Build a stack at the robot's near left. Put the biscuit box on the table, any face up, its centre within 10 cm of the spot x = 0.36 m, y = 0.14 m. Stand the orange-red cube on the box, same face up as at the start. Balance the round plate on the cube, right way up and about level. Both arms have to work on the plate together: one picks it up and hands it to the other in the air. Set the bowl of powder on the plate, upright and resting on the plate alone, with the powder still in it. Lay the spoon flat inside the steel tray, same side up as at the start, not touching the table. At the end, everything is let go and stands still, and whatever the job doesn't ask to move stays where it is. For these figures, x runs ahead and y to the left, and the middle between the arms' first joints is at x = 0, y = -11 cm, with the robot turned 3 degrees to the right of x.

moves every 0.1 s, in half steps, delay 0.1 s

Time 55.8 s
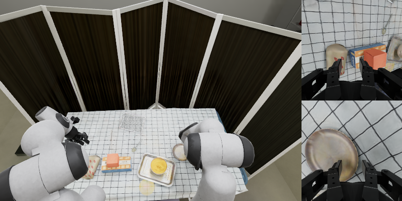C546 R577778379480597512579523442040e560624314 L403735378542591499591458498036e431617291

R514520509502500494500
R512516507502500494500
R514512505502500494500
R514510505500502492500
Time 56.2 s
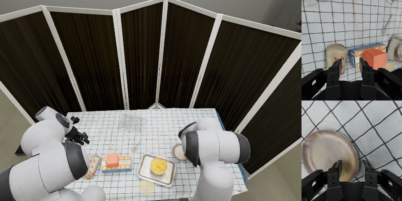C546 R577781380480597511579523443040e560626318 L403735378542591499591458498036e431617291

R514506505500502492500
R514506505500502492500
R514506505500502492460
R514506505500502492460
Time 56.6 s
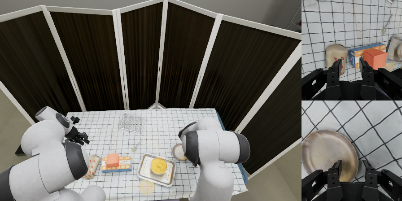C546 R577781380480597512579523443036e560626318 L403735378542591499591458498036e431617291

R514506505500502492464
R512506505500500494473
R512506505500500494483
R510506503500500494491
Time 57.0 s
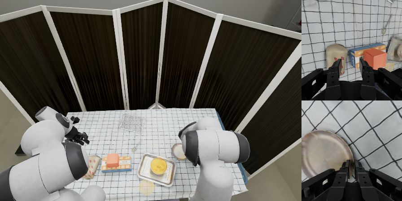C546 R578781380481597512579522443009e560627318 L403735378542591499591458498036e431617291

R508506498500500494491
R506506496500500496491
R506506496
R504506494
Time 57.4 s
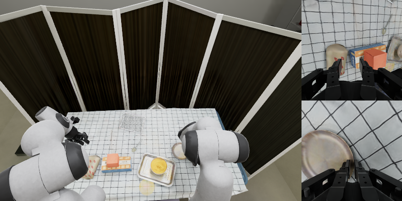C546 R578781381483598513579521443009e560627318 L403735378542591499591458498036e431617291

R504506494
R504506494
R502494494504500506491
R502480494509500513491
R500448496517500525491
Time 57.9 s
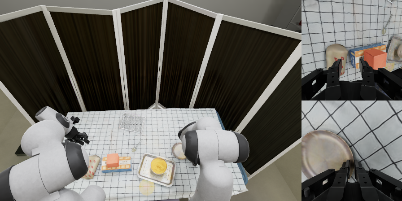C546 R579781381482597514579523443009e561626318 L403735378542591499591458498036e431617291

R498416496524498537491
R488364499535494552491
R478318501544492565492
R436306492545490561493
